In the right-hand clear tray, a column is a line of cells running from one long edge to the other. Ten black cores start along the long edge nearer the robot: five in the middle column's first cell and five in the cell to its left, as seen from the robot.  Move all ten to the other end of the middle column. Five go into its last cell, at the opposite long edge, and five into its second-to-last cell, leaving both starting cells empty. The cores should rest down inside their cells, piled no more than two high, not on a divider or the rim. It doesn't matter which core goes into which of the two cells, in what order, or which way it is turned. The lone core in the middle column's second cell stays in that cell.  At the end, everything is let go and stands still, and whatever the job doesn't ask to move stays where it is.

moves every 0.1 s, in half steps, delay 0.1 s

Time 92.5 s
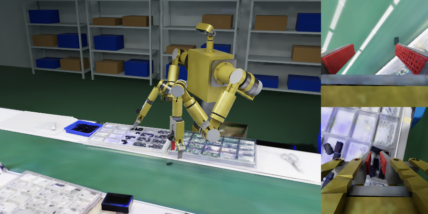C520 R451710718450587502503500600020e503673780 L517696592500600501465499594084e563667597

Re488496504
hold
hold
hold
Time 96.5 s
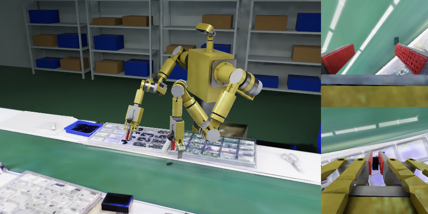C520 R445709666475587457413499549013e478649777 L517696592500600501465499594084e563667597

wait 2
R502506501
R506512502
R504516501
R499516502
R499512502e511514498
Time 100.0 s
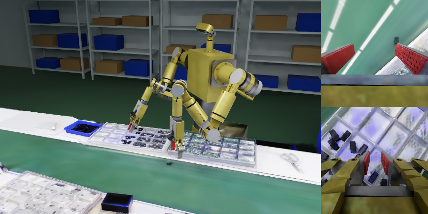C520 R445710704455589488469496595026e491665781 L517696592500600501465499594084e563667597

R516498592496550505500e533532515
R515498579497542503500e528526511
R515500557497532503500e522518510
R509500533497518501500e512512507
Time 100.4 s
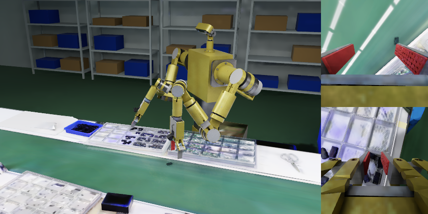C520 R447709723450587503505499600026e497672784 L517696592500600501465499594084e563667597

R505500510e505504504
hold
hold
hold
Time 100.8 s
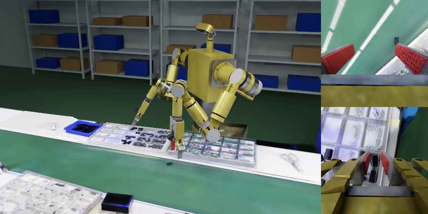C520 R448709726450587505510500600026e499673784 L517696592500600501465499594084e563667597

hold
R500512500500500500474
R501522496500500500474
R501516498500500500485
R500510500
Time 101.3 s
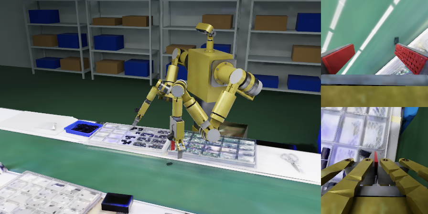C520 R449712726451587505510500599000e499674785 L517696592500600501465499594084e563667597

R500510500
R500508500
hold
R503498497500514500500
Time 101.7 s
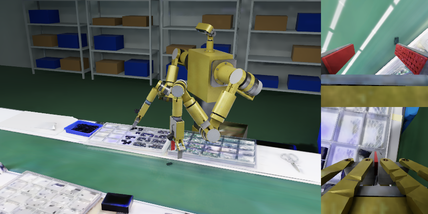C520 R448713726450587505510500599000e500674785 L517696592500600501465499594084e563667597

R506496496500528500500
R507498492500530500500
R508498490500530500500
R505492491500518500500
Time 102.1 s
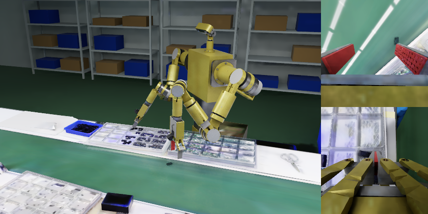C520 R449713725452586515529500596000e502671779 L517696592500600501465499594084e563667597

R500484494
R503488497500500500524
R507496498500500500524
R508498497500500500520
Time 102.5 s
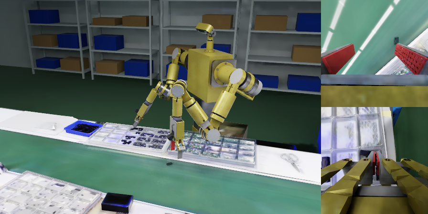C520 R451712724453587517534500594011e501669775 L517696592500600501465499594084e563667597

R508498497
R505498498
R505500498
R505500498
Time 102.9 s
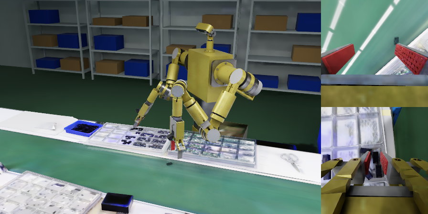C520 R452711724453587517534500594023e501668775 L517696592500600501465499594084e563667597

R504498500
R504498500
R505500498
R503500497
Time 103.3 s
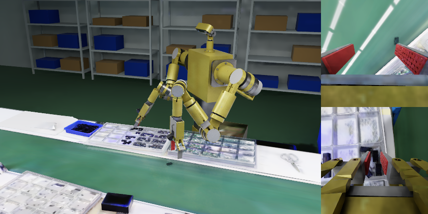C520 R453711723453587517534500594023e500668775 L517696592500600501465499594084e563667597

R503500499
R500492500
R498488499
R498492499
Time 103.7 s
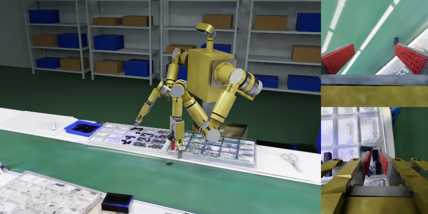C520 R453710723453587517534500594023e500667775 L517696592500600501465499594084e563667597

hold
hold
hold
R501508498500498500500
R503518499500496500500
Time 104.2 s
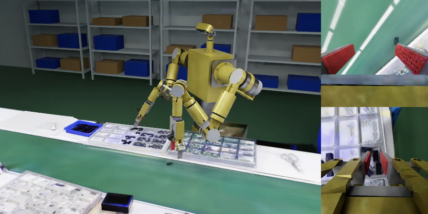C520 R453709723453586517534500594023e499667775 L517696592500600501465499594084e563667597

R499518502
R499514502
R500514500
R500514500
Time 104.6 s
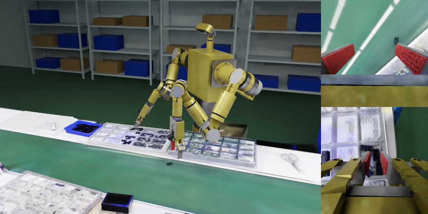C520 R453713723453587516533500595023e500668776 L517696592500600501465499594084e563667597

R501508503500500500487
R500502500500500500487
R500500500500500500492
hold
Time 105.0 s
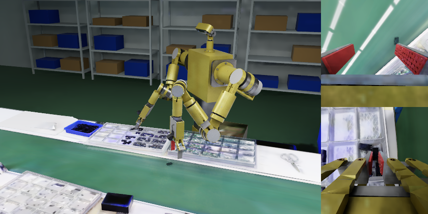C520 R453714723453586517533500595013e500669777 L517696592500600501465499594084e563667597

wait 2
R500490500
R500480500
R501462498
R501446498
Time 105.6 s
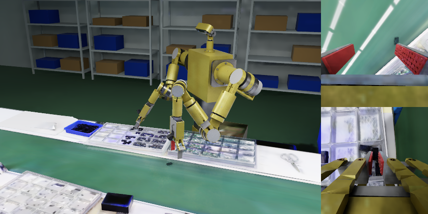C520 R453711724452586517533500594013e500668776 L517696592500600501465499594084e563667597

R499466497
R499492497
hold
hold
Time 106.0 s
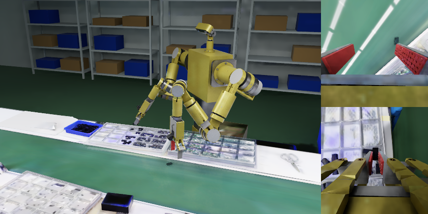C520 R453705723452586516533500595013e498666774 L517696592500600501465499594084e563667597

R498502493501494498500e497500501
R494506466499478497500e493496502
R488512436499460497500e490494503
R488514414501448496500e487492501
R490512402501440498500e485488501
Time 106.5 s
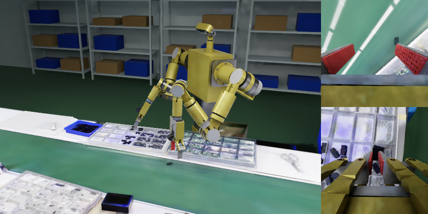C520 R452708713452588505510499599013e497665774 L517696592500600501465499594084e563667597

R494508397498436499500e483490504
R498506399497438501500e484490502
R502502411499446504500e485490501
R503502435499460504500e487490501
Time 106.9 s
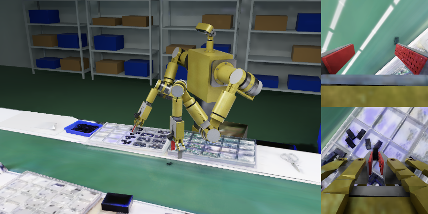C520 R452709690455588482463500593013e493663775 L517696592500600501465499594084e563667597

R502500462499478504500e493496502
R500500489499492502500e497498501
hold
hold
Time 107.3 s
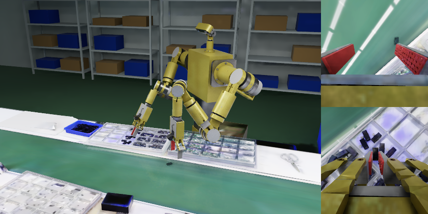C520 R452710683457587475449500586013e492662775 L517696592500600501465499594084e563667597

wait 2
R502506501
R503512499
R501510498
R499506502
